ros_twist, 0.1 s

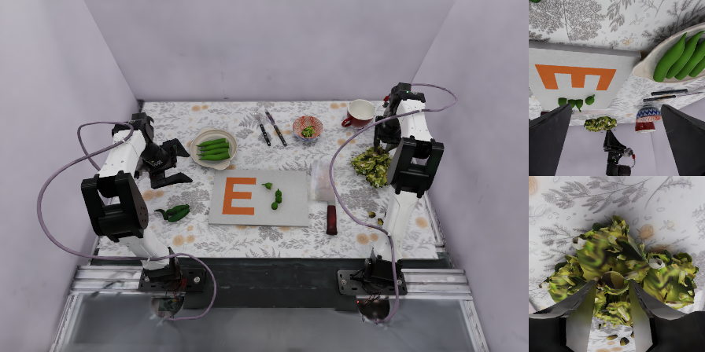R 460 -398 76, 21 -4 -98, -19 -98 0, 33. L 329 284 134, 13 -26 -96, 97 24 7, 92. Camera -198 2 934, 53 2 -85, 2 -100 -2

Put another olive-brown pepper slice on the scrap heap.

right_twist: {linear: {x: -0.123, y: -0.005, z: 0.050}, angular: {x: -0.01, y: 0.08, z: -0.16}}
right_gripper: {position: 0.044}
left_twist: {linear: {x: 0.000, y: 0.000, z: 0.000}, angular: {x: 0.00, y: 0.00, z: 0.00}}
left_gripper: {position: 0.093}
